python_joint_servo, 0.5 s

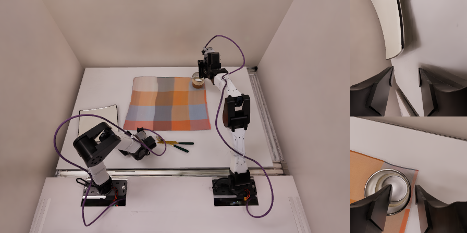R joints 9 138 122 -19 -3 -2, 640 -198 107, 80 18 -58, 22 -97 0, 35. L joints -48 102 34 -33 -65 -18, 222 289 27, 63 66 -41, -20 -37 -91, 37. Camera -170 -28 966, 51 0 -86, -1 -100 -1
right.servo_j([0.152, 2.415, 2.122, -0.323, -0.049, -0.043])
right.gripper.move(0.035)
left.servo_j([-0.834, 1.783, 0.596, -0.569, -1.142, -0.306])
left.gripper.move(0.037)

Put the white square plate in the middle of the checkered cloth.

right.servo_j([0.166, 1.984, 1.510, -0.199, -0.323, -0.254])
right.gripper.move(0.036)
left.servo_j([-0.679, 1.764, 0.478, -0.046, -1.198, 0.145])
